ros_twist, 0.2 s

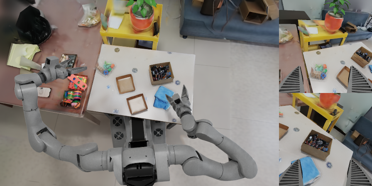R 378 -266 248, 79 0 -61, 30 -88 38, 119. L 574 341 346, 58 -56 -60, -58 -79 18, 119. Camera 31 -15 1329, 31 -1 -95, -8 -100 -1

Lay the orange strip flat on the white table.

right_twist: {linear: {x: 0.000, y: 0.000, z: 0.000}, angular: {x: 0.00, y: 0.00, z: 0.00}}
right_gripper: {position: 0.120}
left_twist: {linear: {x: 0.000, y: 0.078, z: -0.056}, angular: {x: 0.11, y: 0.25, z: 0.08}}
left_gripper: {position: 0.119}
